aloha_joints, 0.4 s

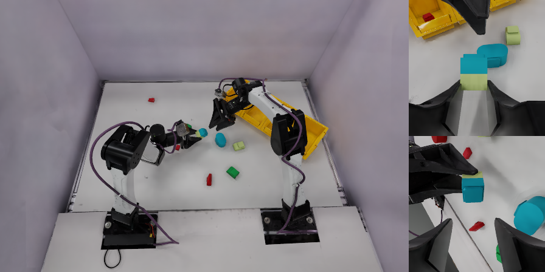R joints 19 131 112 -59 -52 4, 378 -29 120, -14 79 -60, 29 -54 -79, 54. L joints -20 117 38 75 52 10, 360 45 74, 33 -94 -5, -94 -32 -12, 31. Camera -159 38 931, 51 -2 -86, -2 -100 1
[-0.345, 2.041, 0.660, 1.302, 0.900, 0.175, 0.33, 0.328, 2.283, 1.962, -1.034, -0.916, 0.074, 0.57]

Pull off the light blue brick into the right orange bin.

[-0.347, 2.049, 0.668, 1.325, 0.921, 0.202, 0.00, 0.328, 2.283, 1.962, -1.034, -0.916, 0.074, 0.57]
